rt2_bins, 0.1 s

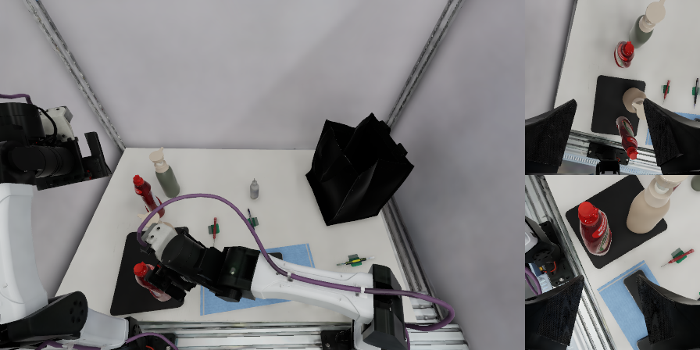R 146 173 225, 32 73 -60, 91 -42 -2, 71. L 328 388 367, 67 16 -72, 26 -97 2, 86. Camera -49 -19 842, 62 -3 -79, -2 -100 2

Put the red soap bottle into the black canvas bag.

0 128 133 126 128 127 130 49 128 128 127 127 128 128 0
